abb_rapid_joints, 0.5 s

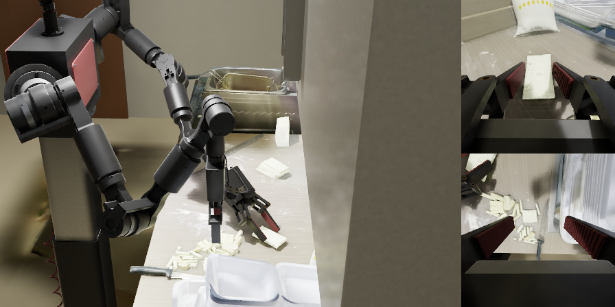R joints -69 61 127 -112 45 143 15, 441 -431 143, 1 2 -100, 1 -100 -2, 86. L joints 7 113 27 -25 -45 24 -87, 580 -267 26, 63 -51 -59, -64 -77 -1, 51. Camera 537 -1775 1111, -4 88 -48, 100 5 0
T_ROB_R: MoveAbsJ [-69.5,61.3,126.5,-111.7,45.0,142.9,15.1], vmax, fine, tool0;
T_ROB_R: g_MoveTo 85.6;
T_ROB_L: MoveAbsJ [6.6,113.3,27.4,-25.3,-45.4,24.3,-86.6], vmax, fine, tool0;
T_ROB_L: g_MoveTo 50.5;

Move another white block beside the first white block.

T_ROB_L: MoveAbsJ [5.7,112.9,30.7,-26.3,-46.4,23.6,-89.5], vmax, fine, tool0;
T_ROB_L: g_MoveTo 65.3;
